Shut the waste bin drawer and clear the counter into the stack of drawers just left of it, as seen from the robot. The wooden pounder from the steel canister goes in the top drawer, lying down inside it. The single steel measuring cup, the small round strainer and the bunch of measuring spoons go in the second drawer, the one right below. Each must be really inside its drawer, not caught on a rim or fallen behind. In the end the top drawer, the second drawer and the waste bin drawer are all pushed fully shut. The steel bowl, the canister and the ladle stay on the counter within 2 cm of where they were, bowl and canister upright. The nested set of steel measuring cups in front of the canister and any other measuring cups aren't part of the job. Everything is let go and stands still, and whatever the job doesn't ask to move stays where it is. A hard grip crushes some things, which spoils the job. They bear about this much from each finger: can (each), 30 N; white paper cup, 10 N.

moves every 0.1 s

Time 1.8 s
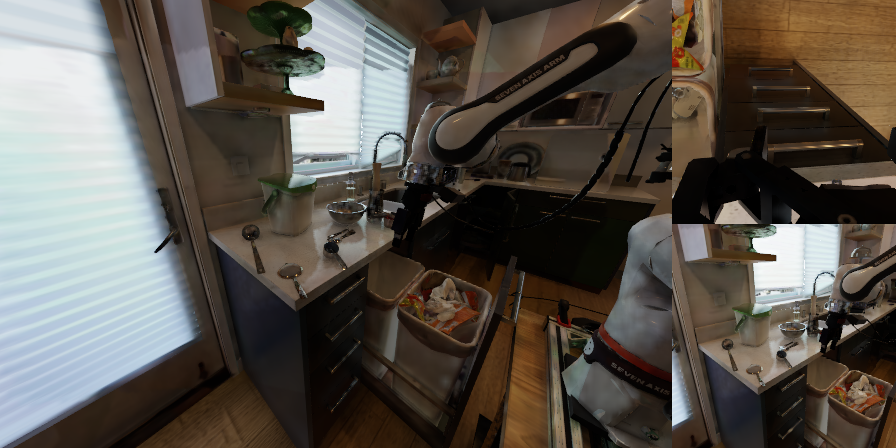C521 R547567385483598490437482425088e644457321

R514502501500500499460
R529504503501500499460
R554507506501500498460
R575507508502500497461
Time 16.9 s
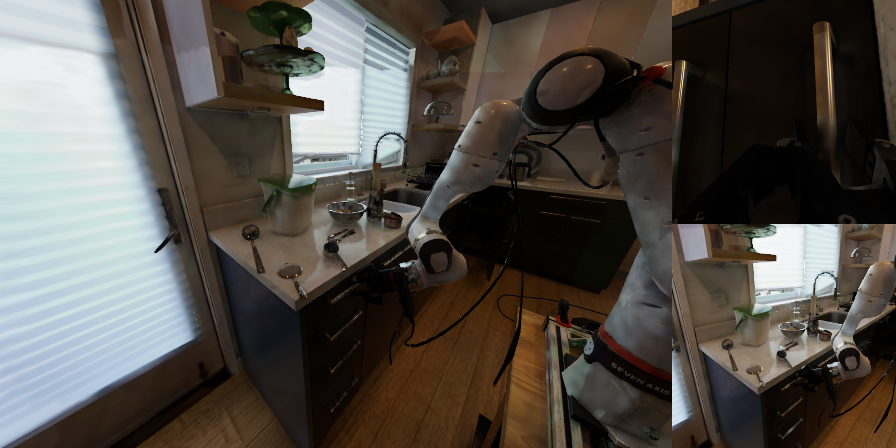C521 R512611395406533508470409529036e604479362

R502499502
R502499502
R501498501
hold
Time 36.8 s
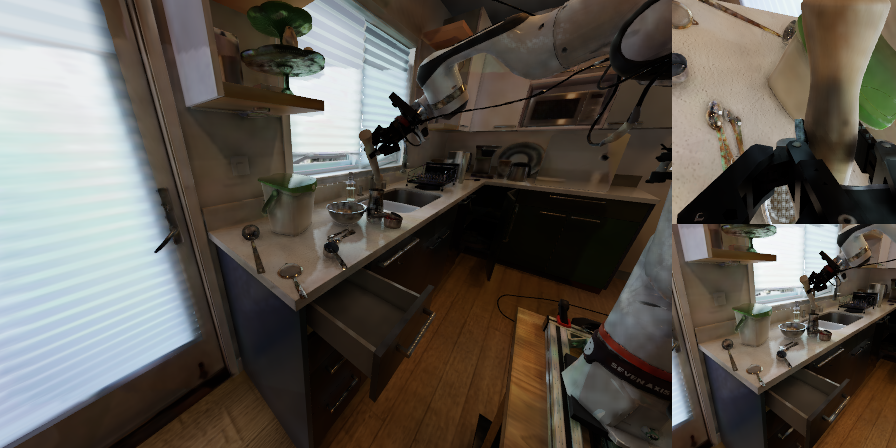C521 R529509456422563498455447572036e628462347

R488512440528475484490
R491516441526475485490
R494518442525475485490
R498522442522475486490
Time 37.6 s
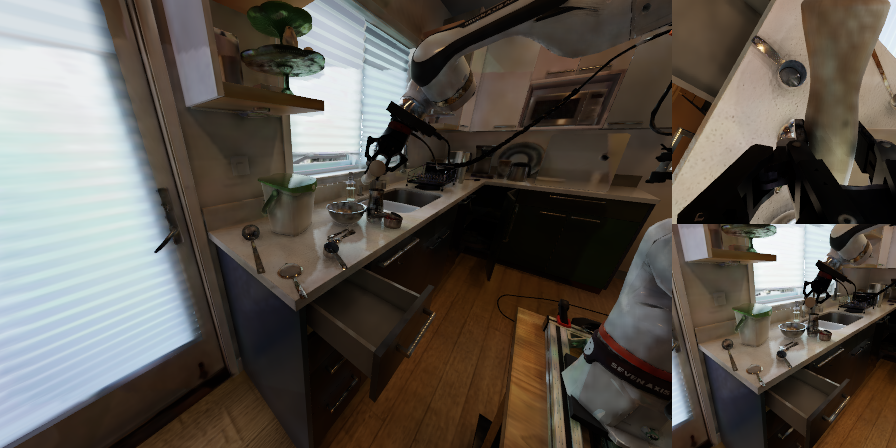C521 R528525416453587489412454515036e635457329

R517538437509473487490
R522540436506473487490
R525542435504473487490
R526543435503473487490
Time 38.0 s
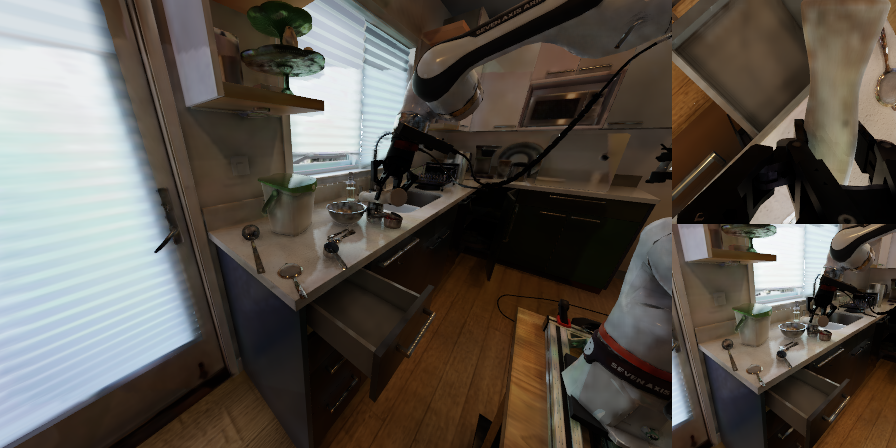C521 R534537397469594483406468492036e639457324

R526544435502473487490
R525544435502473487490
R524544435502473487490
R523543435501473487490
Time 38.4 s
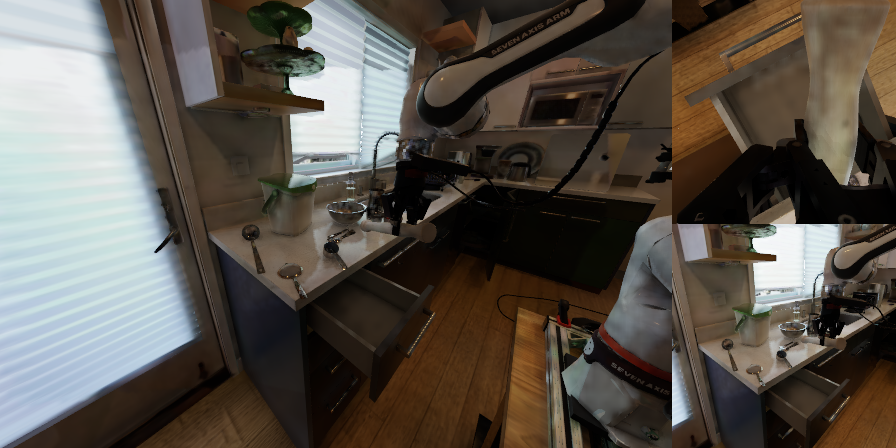C521 R543553376491597477407484467036e641457319

R523542436501473487490
R517543447500475488490
R511543457498478490490
R499546477495483491490
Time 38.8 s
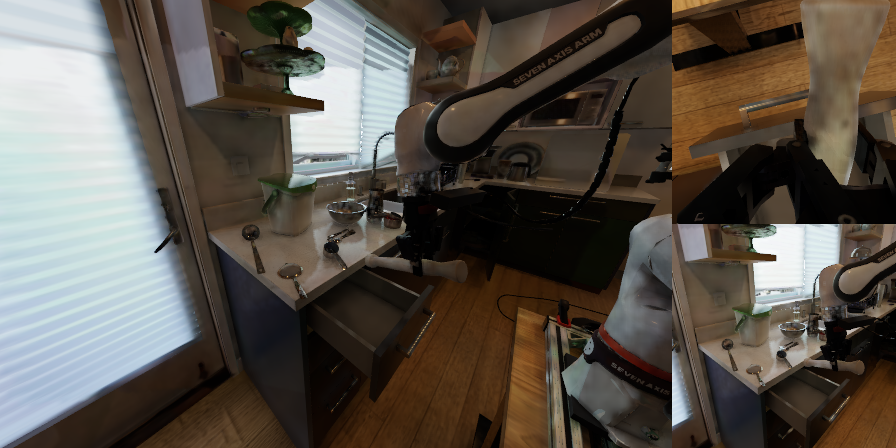C521 R553570355515596477417499444036e639457318

R487550493493488492490
R474556511491492493490
R463562522489495494490
R452557532491497497490
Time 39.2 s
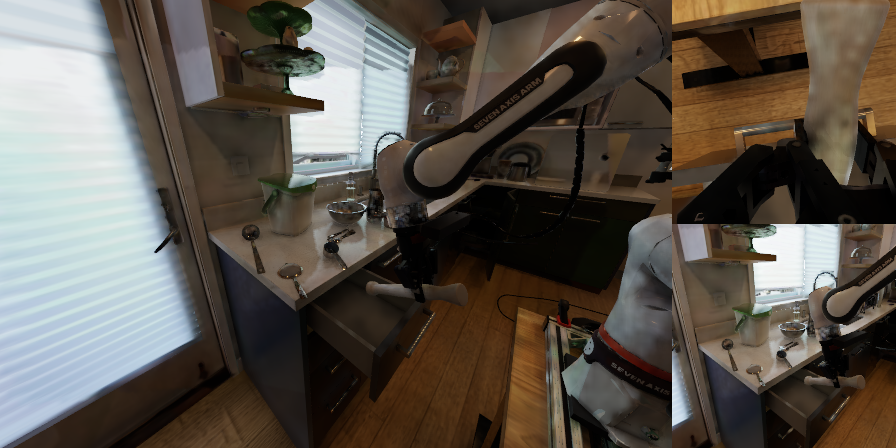C521 R554583353526593472421503439036e629458325

R446553540493498499490
R442542547498499503490
R439532550502499506490
R438524552505498508490
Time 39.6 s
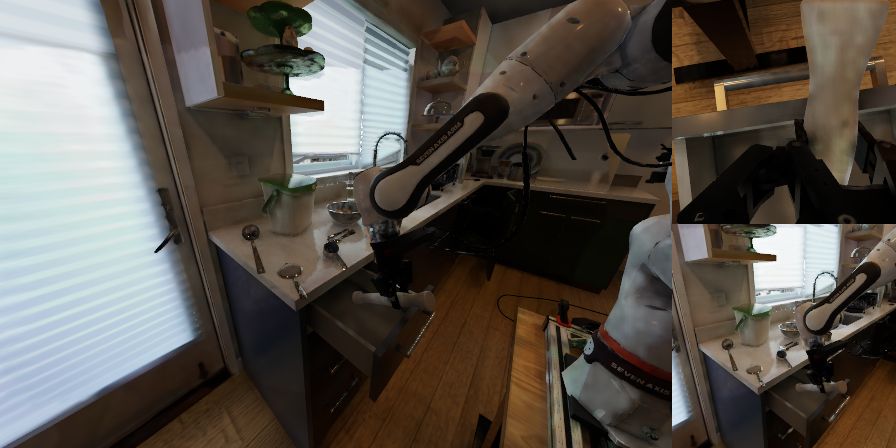C521 R543597363527591469421502438036e612465340

R438520552506498508490
R445522546508498510490
R451527541510499511490
R464536529513499513490
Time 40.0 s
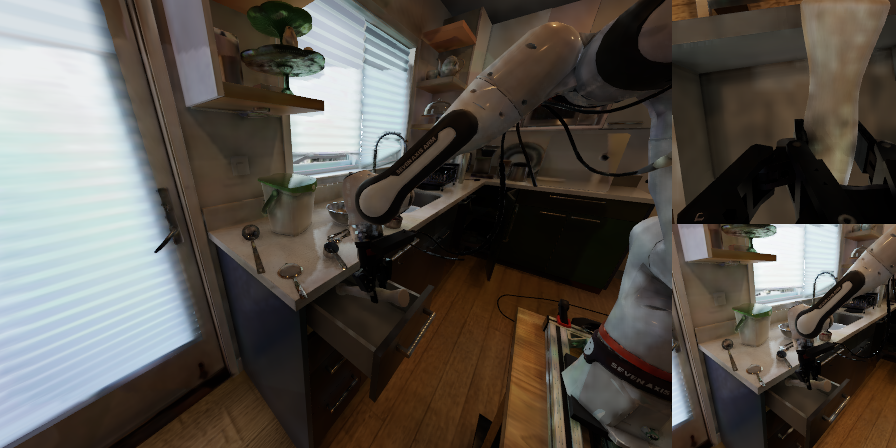C521 R533602373522594474422501438036e605469345

R474542519516499515490
R482546511519499516490
R489547505520500516490
R491541502518500515490
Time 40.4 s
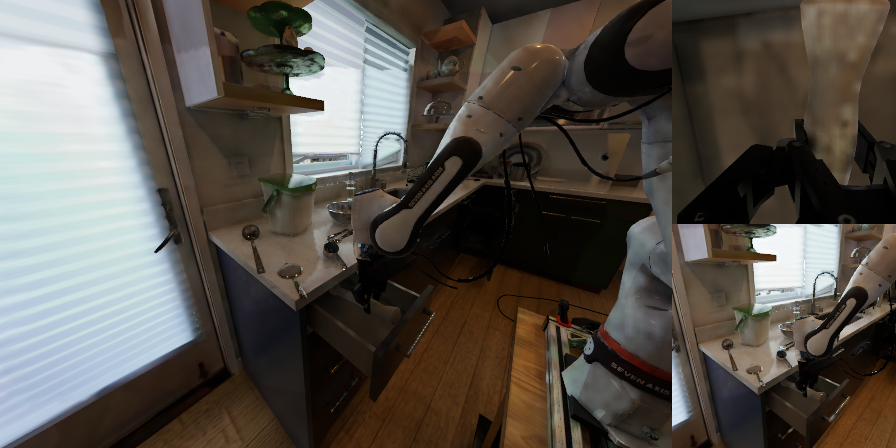C521 R529615377509599490423501437036e602471346

R492534502516501514490
R490526505513501512490
R488521508511501511490
R486513508508501508490
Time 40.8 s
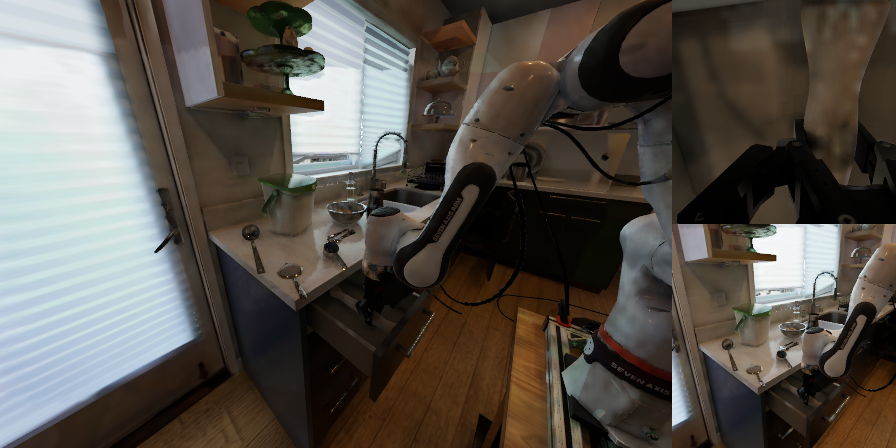C521 R530625376499600503423501437036e599473344

R486507508505501506490
R486503508503501505490
R487501508503500504490
R487501508502500504490
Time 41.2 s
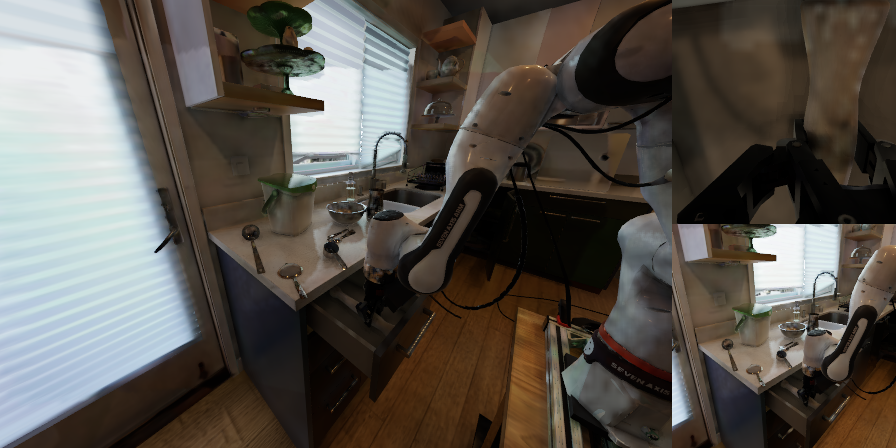C521 R529626376497600505422501437036e598473344

R487501507502500504490
R489501506502500503490
R491501504
R493501503
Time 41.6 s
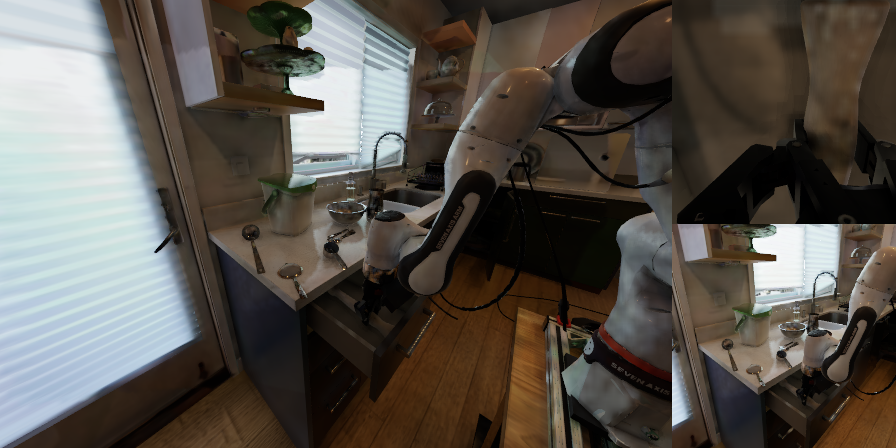C521 R528626378494600507422500437036e597474344

R495501502
R497500502
hold
hold
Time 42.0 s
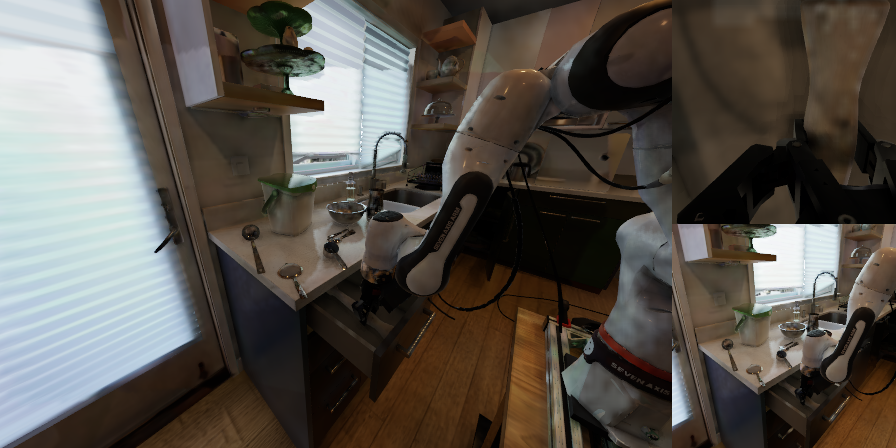C521 R526626378494600508422500437036e596474344

hold
hold
hold
R501500499500500499521
R501500499500500499521
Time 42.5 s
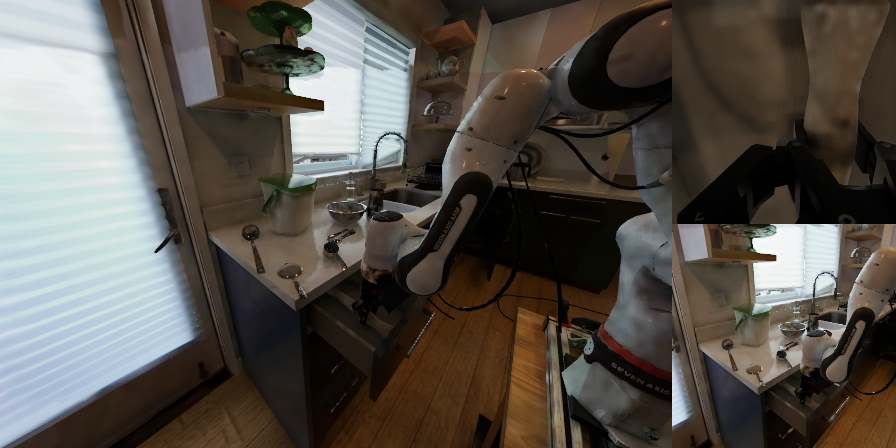C521 R526626378494599508422500437036e596474344

R502485498500500500521
R504471497500500499515
R509446493499500499505
R515426489
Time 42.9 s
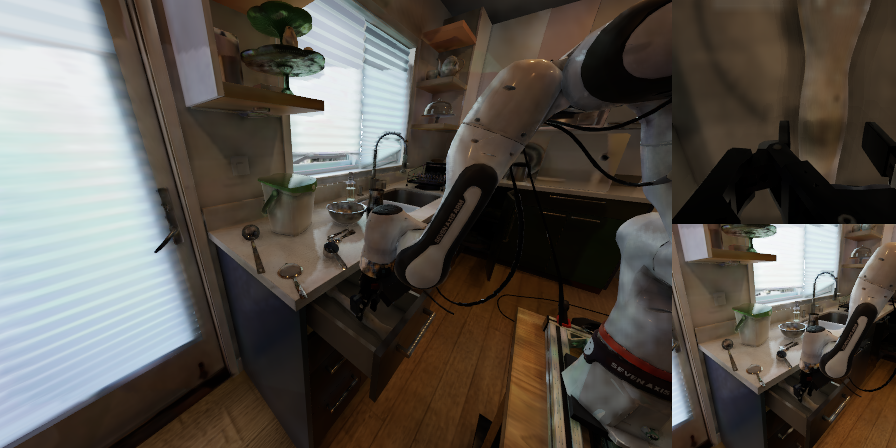C521 R525622379493599509422500437058e599472343

R529417479
R543416470
R559434458498497495500
R569452450499495492500
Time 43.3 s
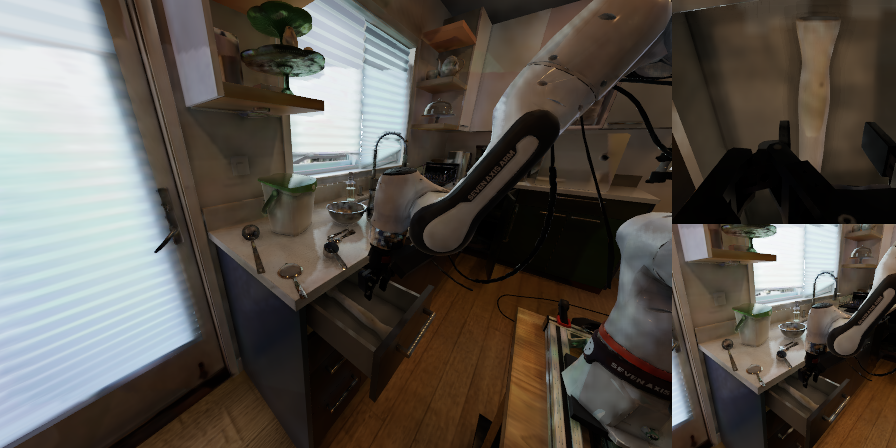C521 R532598374496599509422502438058e619461332

R576474440500493486500
R580489434501491482500
R578499436502491481500
R574504440502492481500
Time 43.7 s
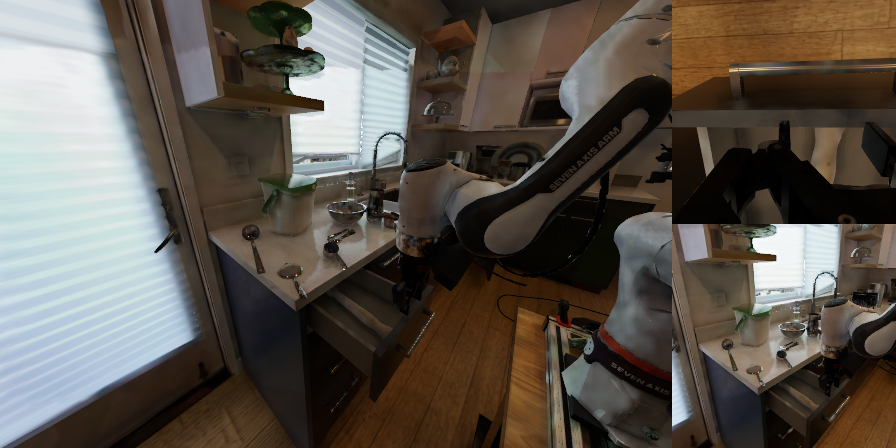C521 R549594358509599509428513432058e633457323

R561513454502493485500
R549522465502495488500
R534537480502496492500
R523549489501498494500
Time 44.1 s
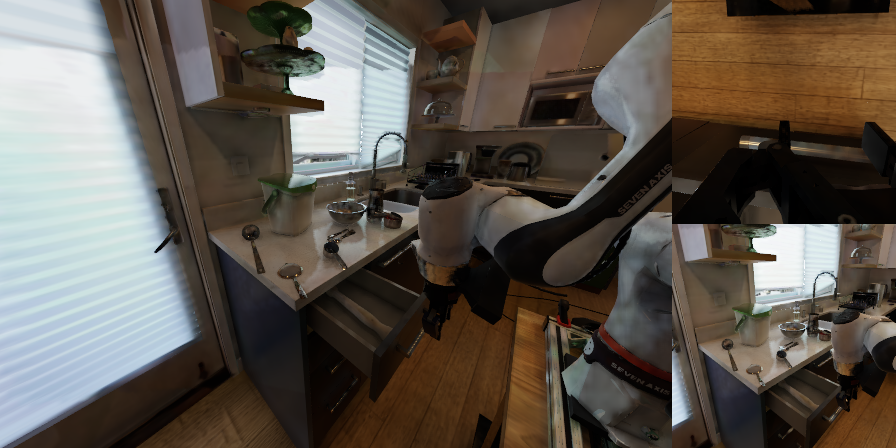C521 R563599346522597513434524429058e637457320

R510553496500499497500
R502554500
R495542504
R490529508
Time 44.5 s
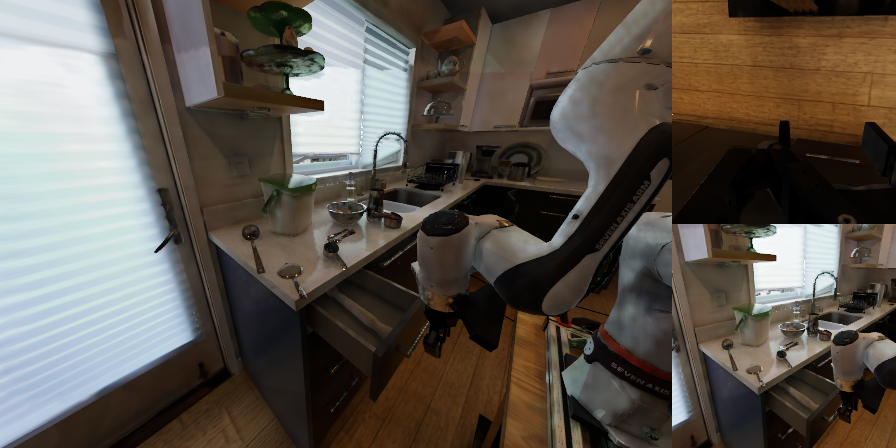C521 R565614346524596514436527428058e624459325

R484516512
R480509516
R479505518
R479504519
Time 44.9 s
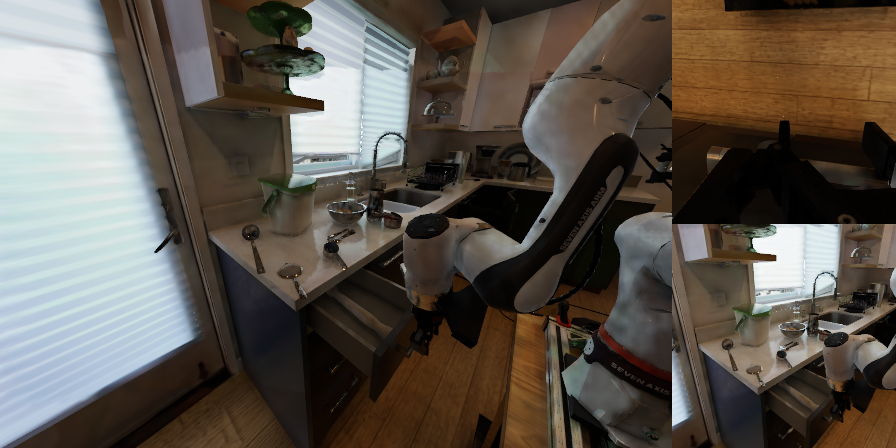C521 R560616350523596514435526429058e617461329

R474504525504499501500
R466503534508499503500
R457502543511501505500
R451502548513502507500
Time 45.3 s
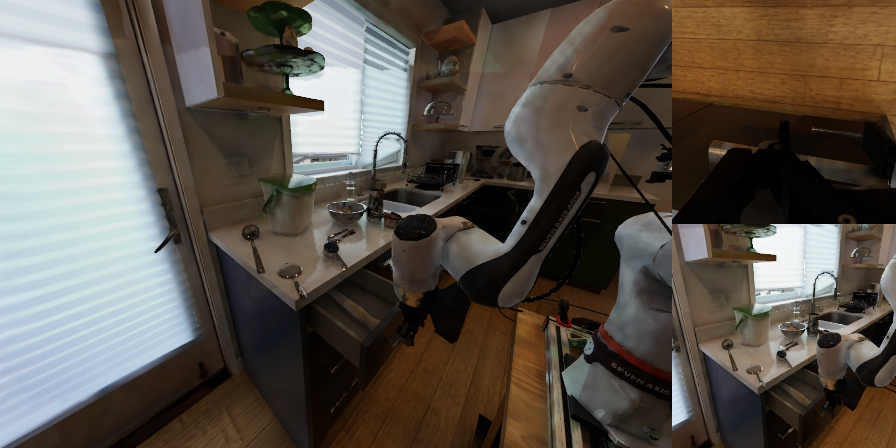C521 R552616358521595522435530430058e613463332

R447502550514502508500
R445503550514502508500
R444503548514502508500
R444504547514501508500
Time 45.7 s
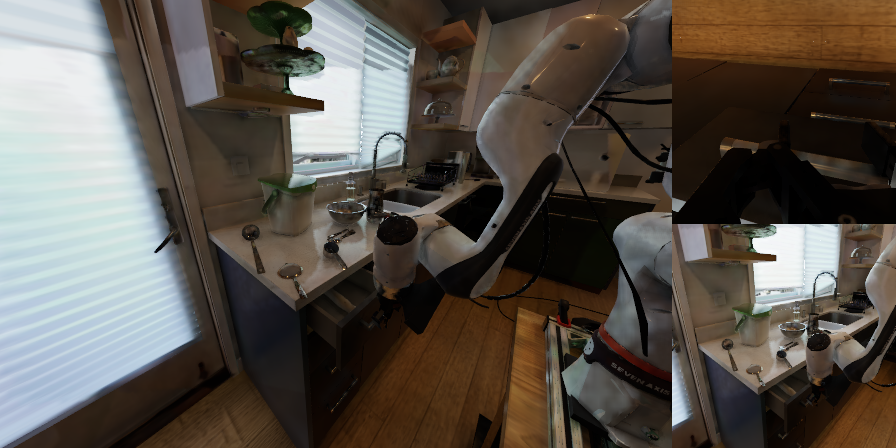C521 R541615370515593535432535435058e607466335

R444504547515501508500
R444504547515501508500
R449504542512501506500
R453503538509501504500
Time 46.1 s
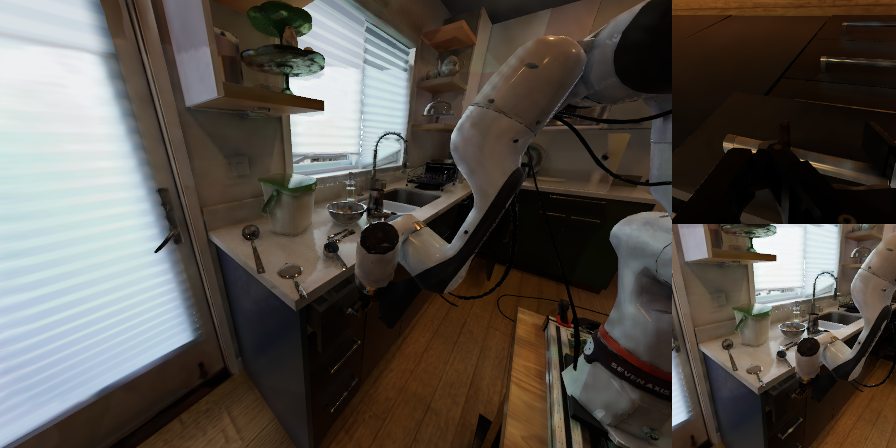C521 R525616384507587548428538441058e598472338

R459502533506501502500
R464501530504501500500
R471501523
R477501518
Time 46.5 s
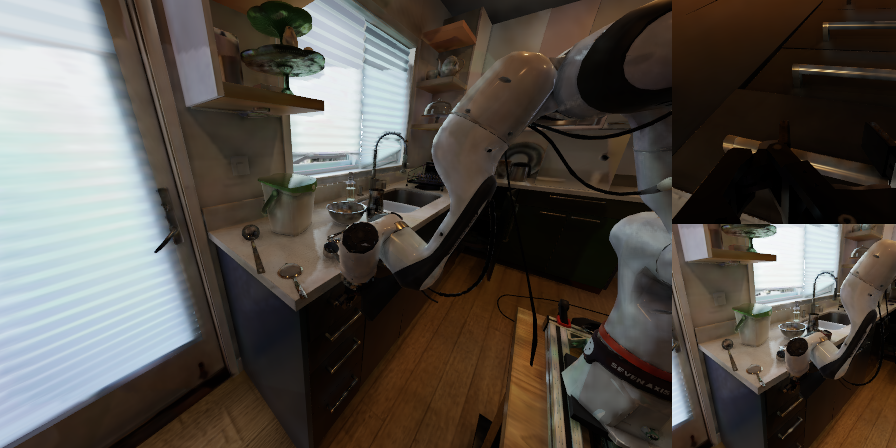C521 R517616391506586552426538444058e593476339

R482501513
R486501511
R487500511
R484500513
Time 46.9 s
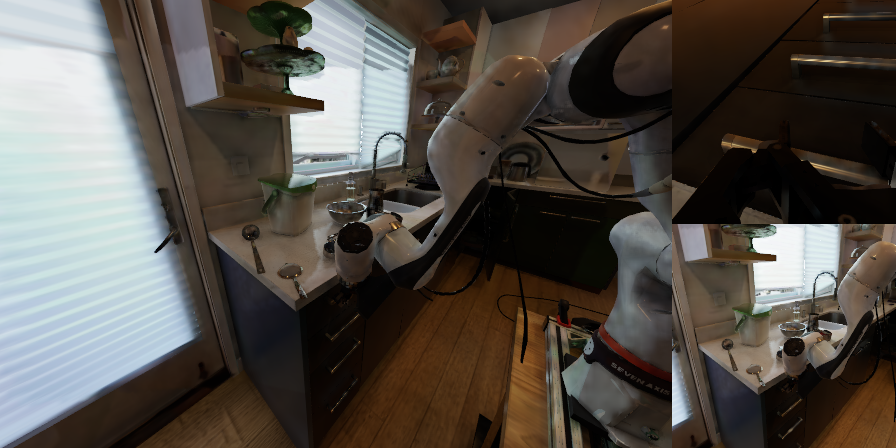C521 R515616393506585552427539444058e591477340

R481500516
R479500518
R479500518
R478501518
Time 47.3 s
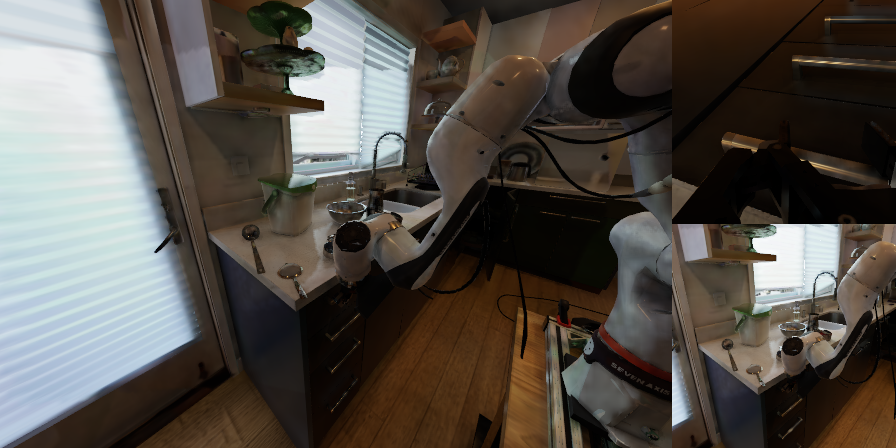C521 R515616393507585552428540444058e591477340

R478501518
R478501518
R478501518
R478501518
R478501518
R478501518
R498505498500500500494
R518508479500500500494
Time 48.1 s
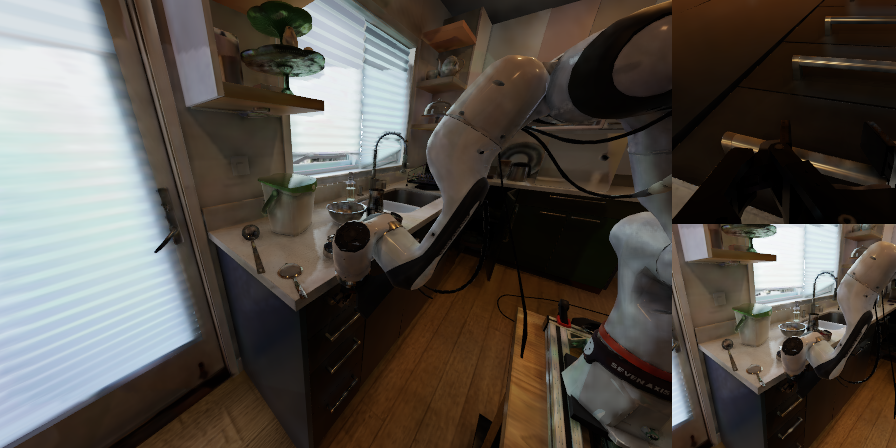C521 R515616393507585552428540444054e591477340

R527516467503497498500
R535522457504494495500
R528524460509487490500
R517522469514481485500
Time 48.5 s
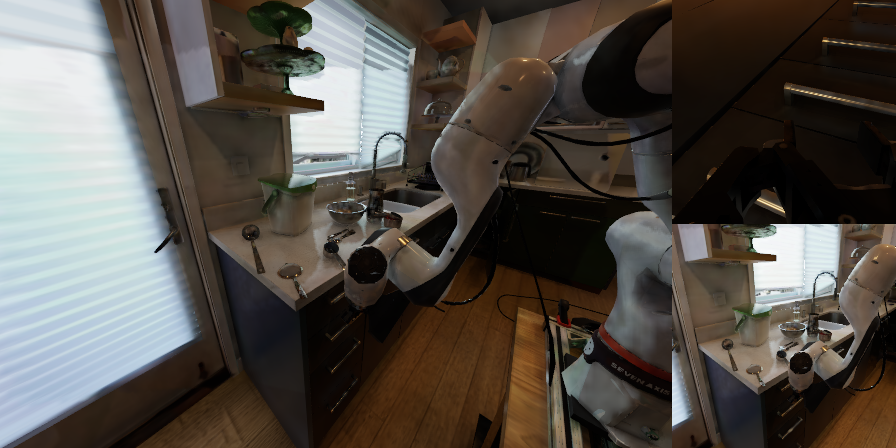C521 R520621384506582556432545442051e590477336

R506523480519477481500
R499526485521475479500
R494529488522474478500
R489530490523473478500
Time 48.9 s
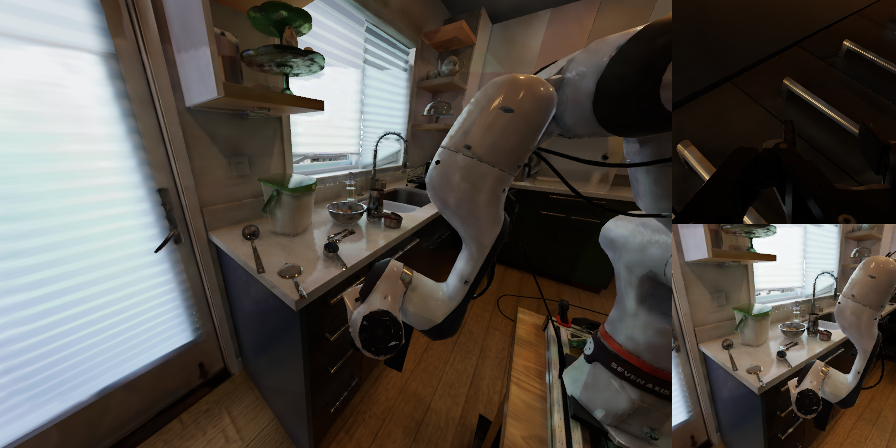C521 R521628377502566575461570440051e582484328

R488531491524472477500
R487531492524472476500
R488530496522474477500
R489528501520477478500
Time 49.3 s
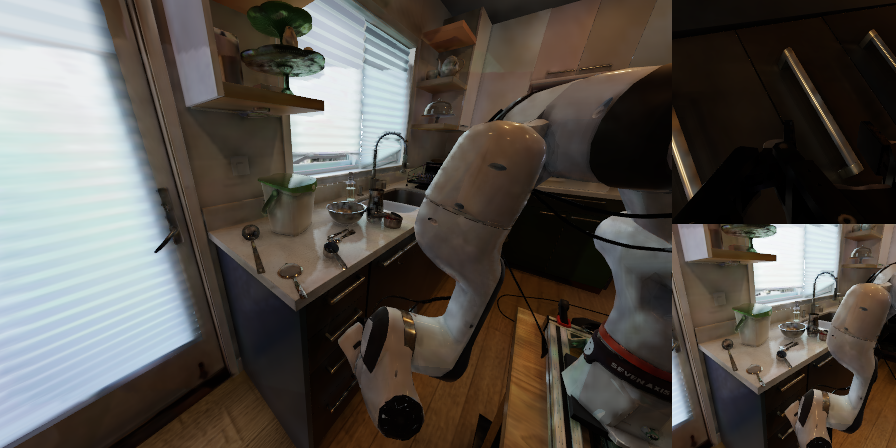C521 R517636374490548587491587452051e573495320

R492523507517481481500
R494519510514485483500
R495517513512487485500
R496516513511488486500
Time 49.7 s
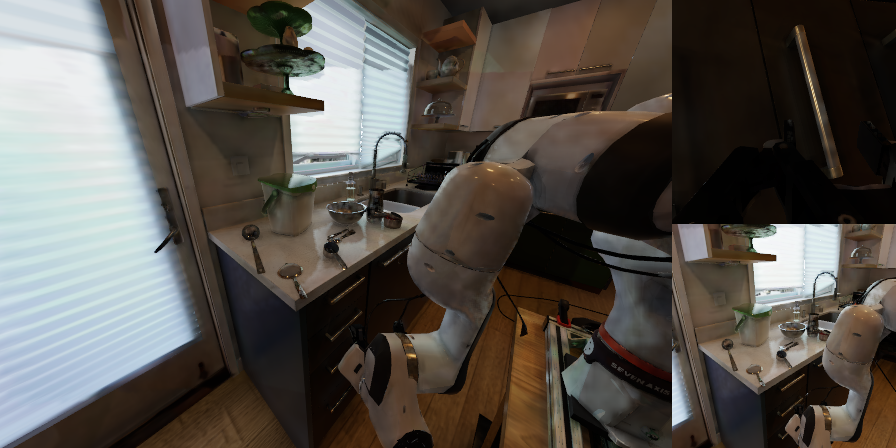C521 R514641377481537591509593464051e568504316

R497516514511489486500
R498517515511489486500
R500513510509492489500
R502510506506495492500
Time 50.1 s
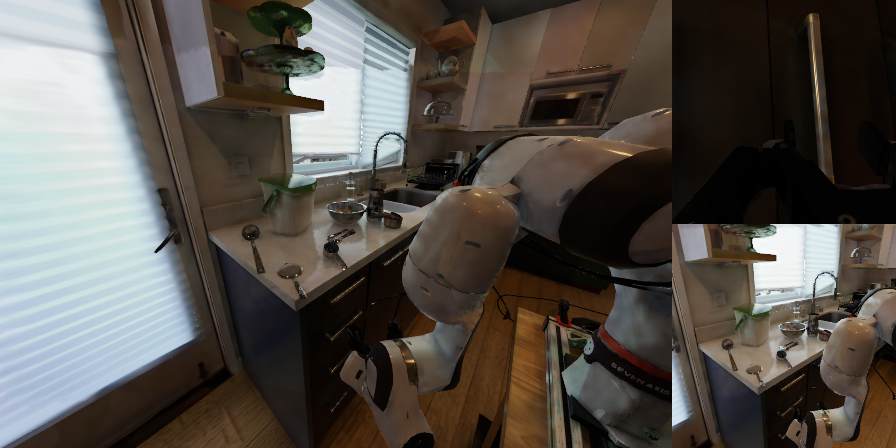C521 R513644381475531592519594473051e566510315

R503506501504498494500
R503503499502499495500
R504502499502500495500
R505502500502500495500
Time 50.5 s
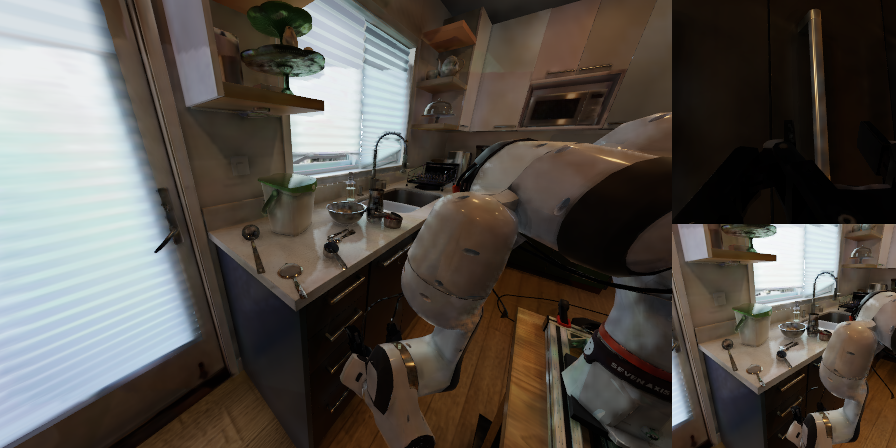C521 R512645381473530592522594476051e565511314

R506502500502500496500
R505502500501501497500
R504502500
R503501499
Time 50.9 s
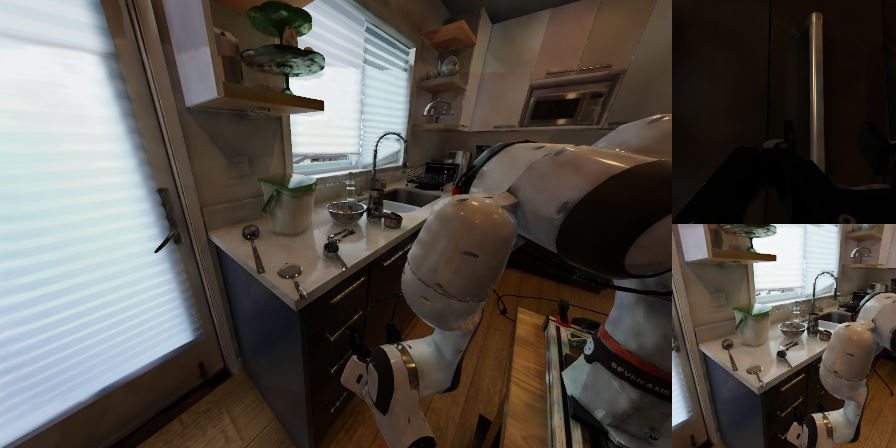C521 R513646381473529592525594477051e565512314

R503500499
hold
hold
hold
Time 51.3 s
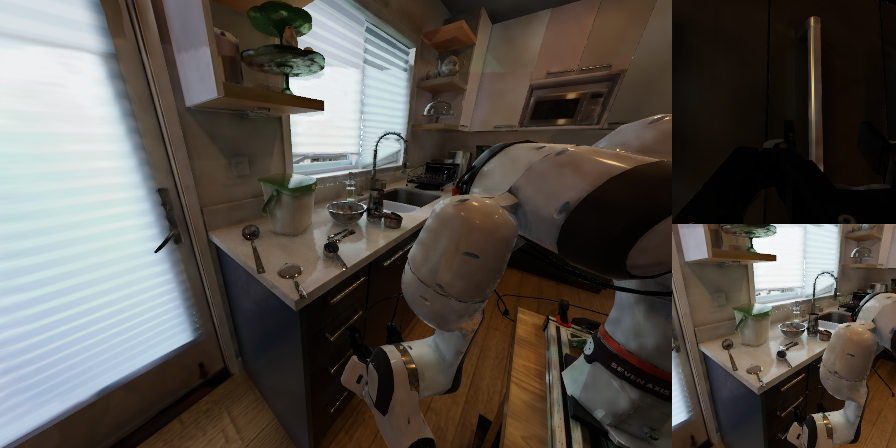C521 R514646381474529592525594477051e565512314

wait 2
R496503511
R493507521
R491509529
R490512533
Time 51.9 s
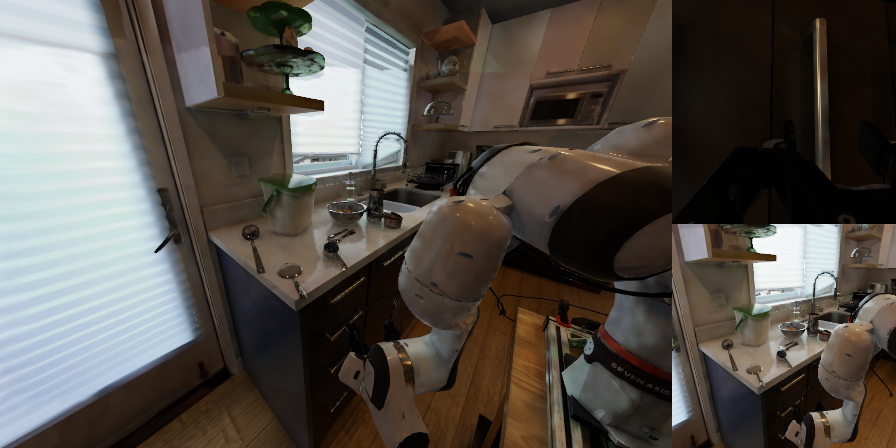C521 R513646385476528593524595478051e564513315

R490514532
R489516529498498499500
R491514520497497499500
R492512512497497499500
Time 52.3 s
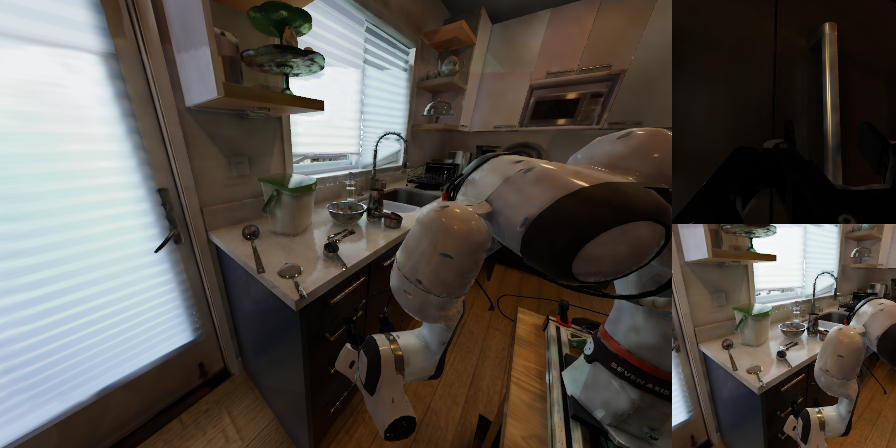C521 R511647392477527594524595479051e563516318

R494510505496497499500
R495508502496497499500
R495508502496497499500
R496507503497497499500
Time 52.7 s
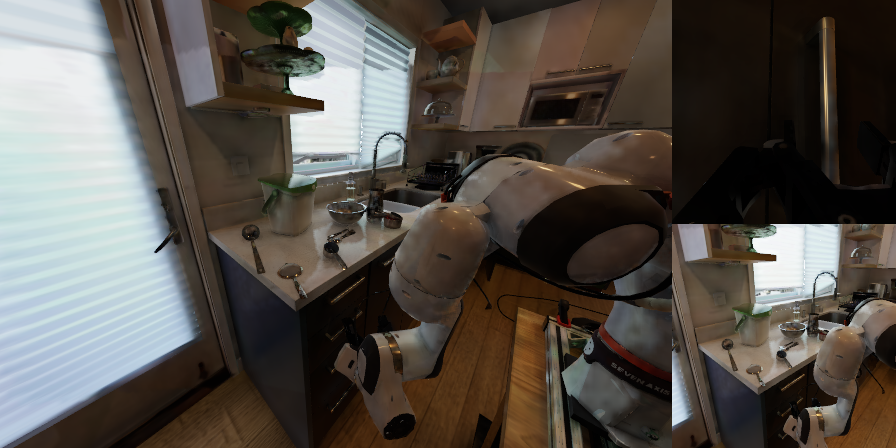C521 R510648393476528593524595478051e563517319

R497505504497498500500
R499504504
R500503502
hold
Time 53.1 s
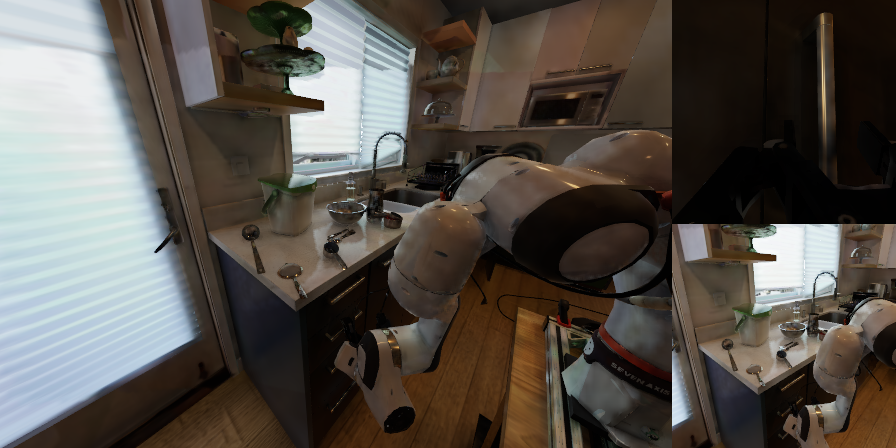C521 R510650394475530592526594477051e563517320

hold
hold
hold
hold
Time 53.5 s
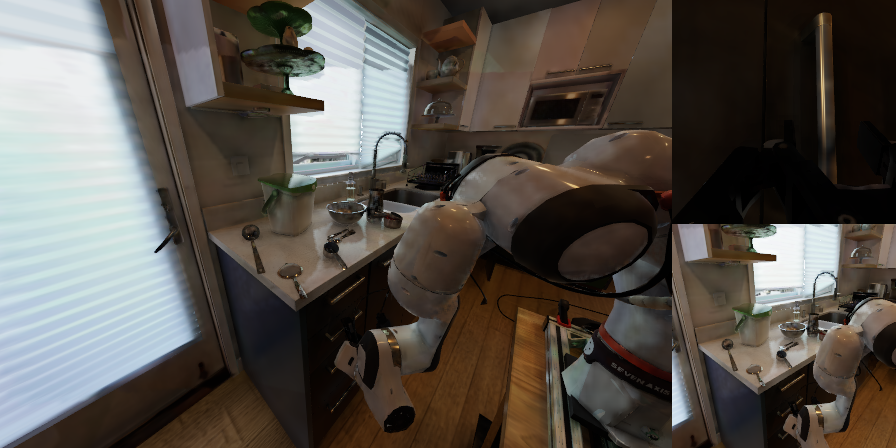C521 R510650394475530592525594476051e563517320

hold
hold
hold
hold
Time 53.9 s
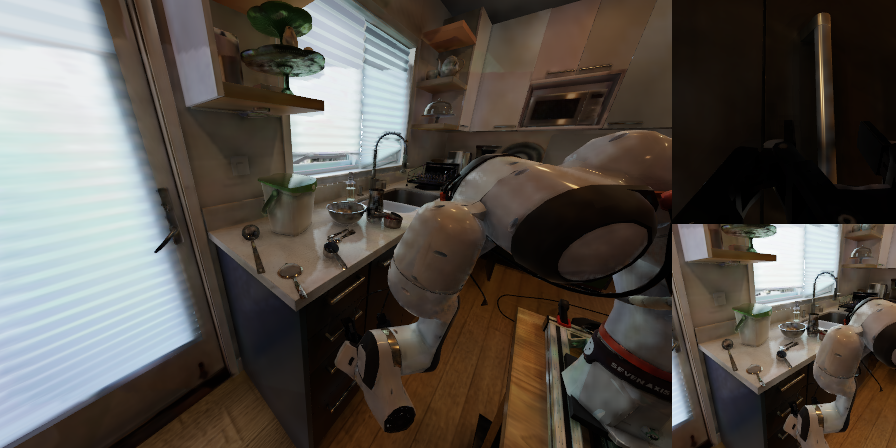C521 R510650394475530592525594476051e563517320

hold
R500499499501500500460
R500499499501500500460
R500499500501500500460
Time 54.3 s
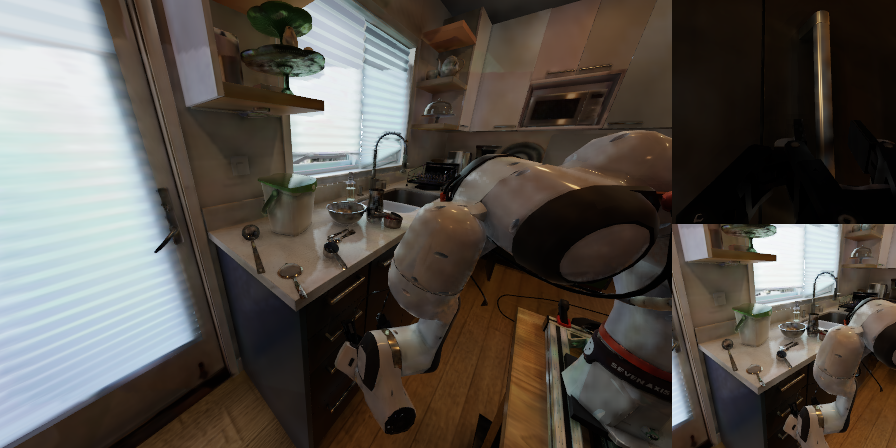C521 R510650393474530592525594476033e563517320

R500499500501500500461
R501498501501500500472
R501498501501501500482
R501499500500501500487
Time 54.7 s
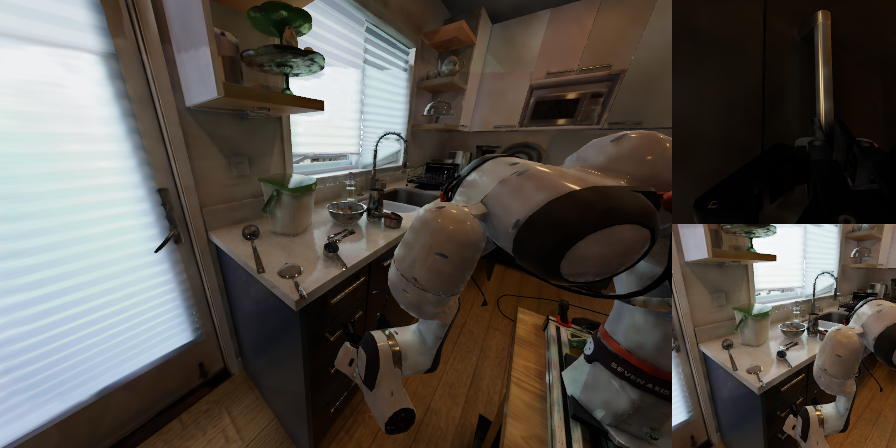C521 R510650393474530592525594476013e563517320

R501499500500501500486
R512500490497501497486
R523500480495500493490
R539500465490500489490
R555501451486501484490
R567501440483501481490
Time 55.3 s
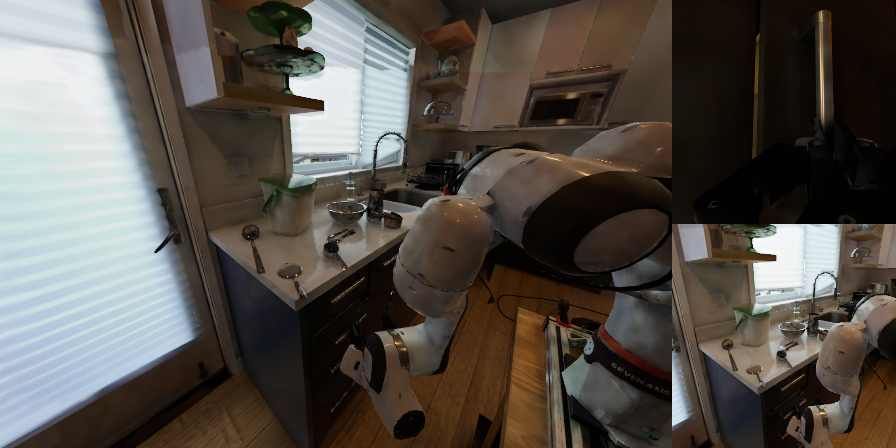C521 R515650388475535590530591473013e565513319

R573501434481501479490
R576502431480501478490
R577502431479501478490
R576502432479501478490
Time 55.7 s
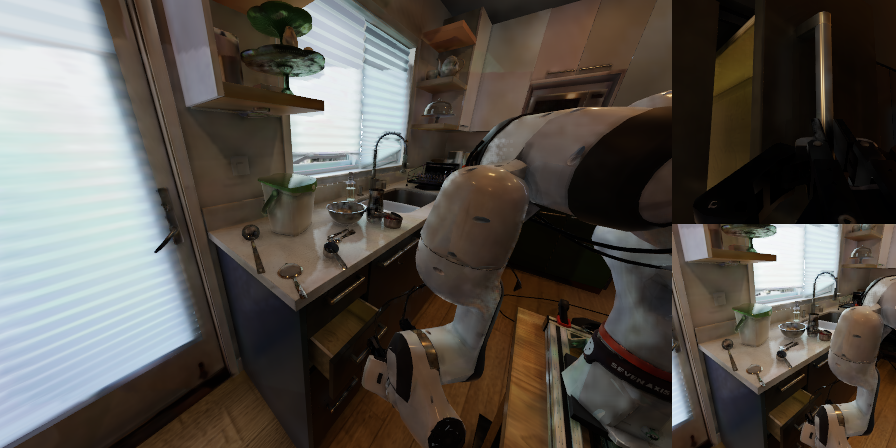C521 R532650373483550585544581461013e569501318

R575502433479500479490
R574503434479500479490
R573503434479500479490
R573503435479501479490
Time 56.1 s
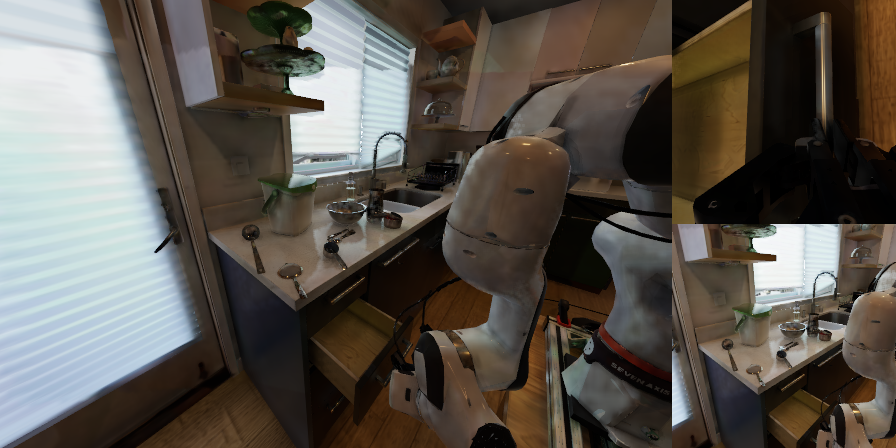C521 R547650359491562578554568451013e574493317

R572503436479501479490
R564503444480501482490
R555503452482501484490
R540503466486500488490
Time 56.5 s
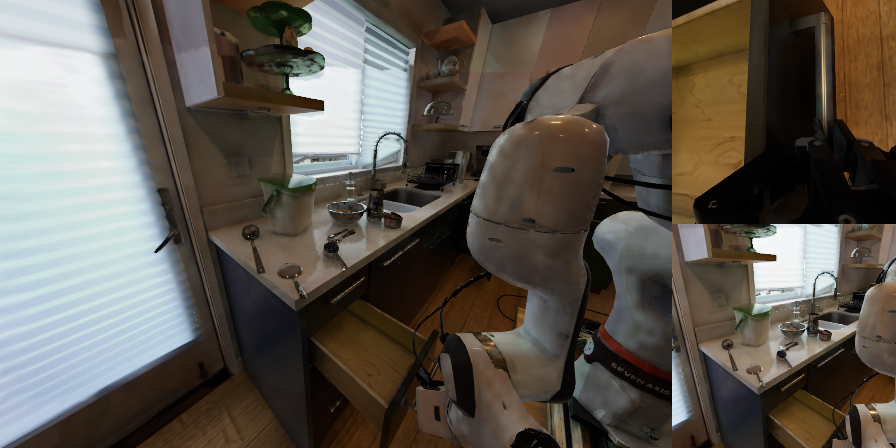C521 R562650344502573568563552443013e579487317

R527503478490501492490
R518503487492501494490
R513503491494501495490
R512503492494501495490
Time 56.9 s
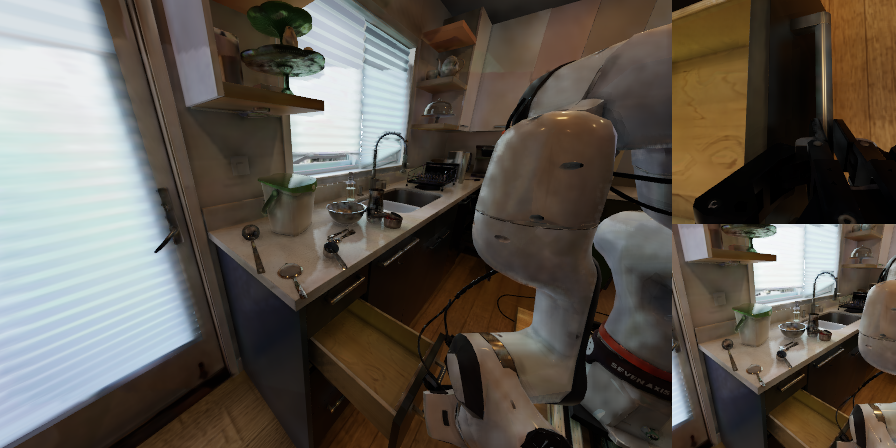C521 R566650341504575566565548441013e580486317

R512503492494501495490
R512503492494501495490
R512503492494501495490
R506501496497500498519
R500500500500500500519
R498486496500500500519
